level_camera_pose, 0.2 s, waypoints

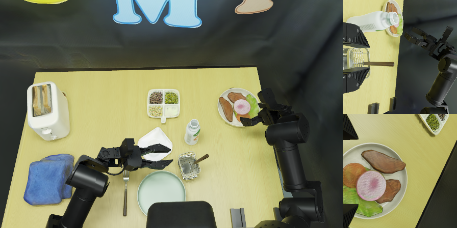R 365 1096 540, -33 82 47, 79 -2 61, 108. L 0 1006 305, 90 40 18, 20 0 -98, 37. Camera 1205, 1 90 44, 100 -1 0
R591774385467582547579498561108 L500752326590540518520500402037

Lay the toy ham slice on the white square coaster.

R593775392467586538574498567108 L491750329590540519521500402038
